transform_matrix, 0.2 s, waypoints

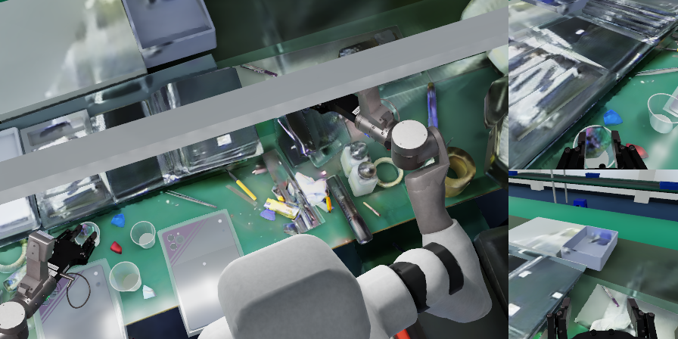R 472 -333 271, 93 26 -26, 28 -96 1, 70. L 472 249 69, 55 -74 -40, -80 -60 0, 31. Camera -58 94 1329, 36 -19 -92, -47 -88 0
right matrix: 0.250 0.276 0.928 0.472 0.081 -0.961 0.264 -0.333 0.965 0.009 -0.262 0.271; gripper: 0.070
left matrix: 0.233 -0.803 0.549 0.472 -0.321 -0.596 -0.736 0.249 0.918 -0.005 -0.396 0.069; gripper: 0.031

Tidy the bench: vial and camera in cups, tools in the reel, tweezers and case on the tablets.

left matrix: 0.239 -0.803 0.546 0.471 -0.324 -0.596 -0.735 0.249 0.915 -0.002 -0.403 0.064; gripper: 0.020
